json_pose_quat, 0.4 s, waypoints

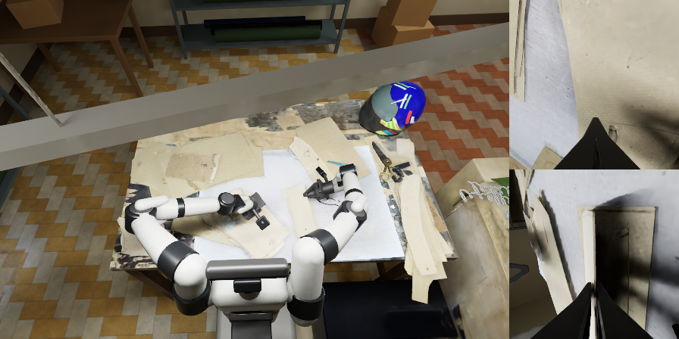R 448 -256 36, 0 85 -52, 3 -52 -85, 5. L 359 -35 81, 17 -31 -93, -47 81 -36, 0. Camera -160 -24 1204, 54 0 -84, -4 -100 -2
{"right": {"position": [0.448, -0.256, 0.036], "rotation": [0.490, -0.872, -0.014, -0.009], "gripper": 0.005}, "left": {"position": [0.359, -0.035, 0.081], "rotation": [0.044, -0.255, 0.950, -0.176], "gripper": 0.000}}

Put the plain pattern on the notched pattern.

{"right": {"position": [0.439, -0.259, 0.023], "rotation": [0.467, -0.884, -0.006, 0.002], "gripper": 0.022}}
